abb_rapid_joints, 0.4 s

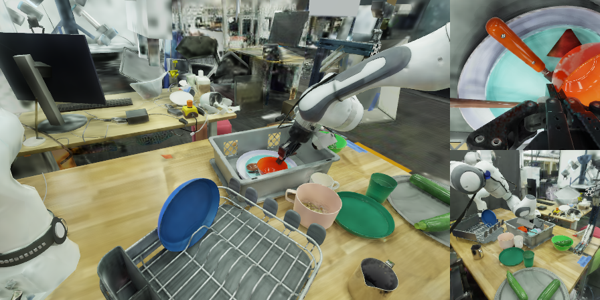R joints 1 59 12 -78 16 148 -34, 752 187 70, 14 33 -93, -47 85 23, 3. Camera 161 584 546, 81 -25 -54, -28 -96 2
MoveAbsJ [1.3,59.2,12.3,-77.9,15.8,147.8,-34.0], vmax, fine, tool0;
g_MoveTo 3.3;

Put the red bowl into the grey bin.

MoveAbsJ [2.0,61.2,11.9,-76.2,15.0,149.1,-34.8], vmax, fine, tool0;
g_MoveTo 21.9;
